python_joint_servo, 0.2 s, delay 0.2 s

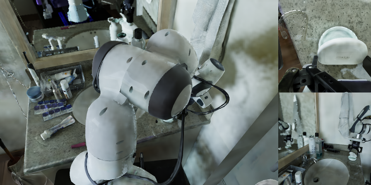R joints -27 8 -19 -133 23 127 38, 364 -291 41, 7 34 -94, 98 -20 0, 78. Camera -196 -47 853, 66 -8 -75, -11 -99 1
arm.servo_j([-0.471, 0.143, -0.328, -2.319, 0.405, 2.215, 0.667])
arm.gripper.move(0.078)

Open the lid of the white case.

arm.servo_j([-0.471, 0.144, -0.328, -2.316, 0.407, 2.213, 0.666])
arm.gripper.move(0.088)
